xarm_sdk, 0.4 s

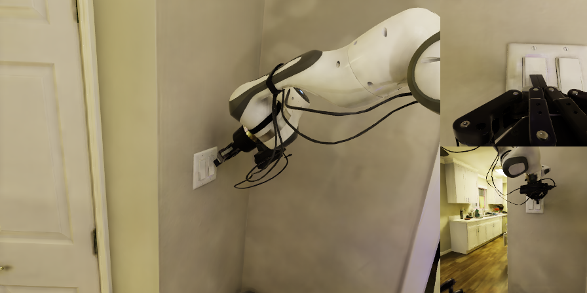R 679 -29 349, 68 23 -70, -35 93 -3, 0. Camera -30 486 642, 78 -57 -27, -58 -81 5
arm.set_servo_cartesian([678.7, -28.8, 348.8, -177.5, 45.7, -157.5])
arm.set_gripper_position(4)

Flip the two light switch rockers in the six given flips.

arm.set_servo_cartesian([651.5, 17.2, 308.3, -179.9, 45.0, -158.9])
arm.set_gripper_position(0)
